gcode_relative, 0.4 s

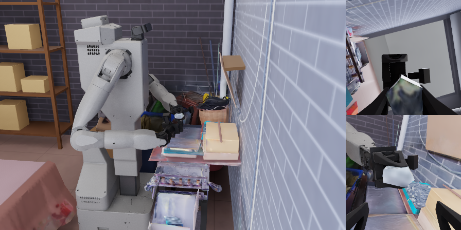R 334 -75 220, 26 96 12, 94 -28 21, 80. L 353 6 233, 22 -97 13, -24 7 97, 35. Camera 509 -1811 905, -10 93 -34, 99 11 0

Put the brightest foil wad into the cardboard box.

T1 G91 G1 X1.6 Y17.7 Z3.4 A0.9 B-2.3 C2.1 S81.1
T2 G91 G1 X0.0 Y0.0 Z0.0 A0.0 B0.0 C0.0 S29.9
